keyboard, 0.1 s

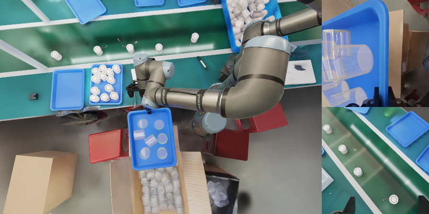R 241 602 709, -41 87 27, 56 1 83, 87. L -67 901 133, 8 72 -69, -7 69 72, 15. Camera 1216, 0 98 17, 100 0 0

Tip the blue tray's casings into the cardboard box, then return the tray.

L> d2 f5 s19 i3 x15
